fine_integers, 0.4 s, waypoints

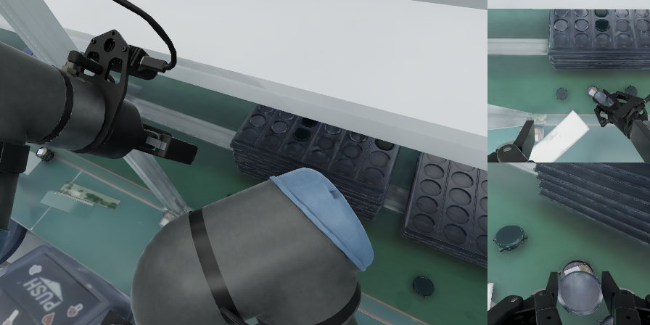R 462 48 50, 62 48 -62, 61 -79 0, 43. L 373 147 456, 45 1 -89, 2 -100 0, 88. Camera 207 -141 833, 41 36 -84, 47 -87 -15
46150,4776,4964,-24616,-8385,-11918,4339,37321,14676,45648,-30547,-235,-7240,8756

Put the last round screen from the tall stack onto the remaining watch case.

48634,6751,3512,-24642,-8407,-11925,322,37321,14677,45652,-30547,-235,-7242,8760
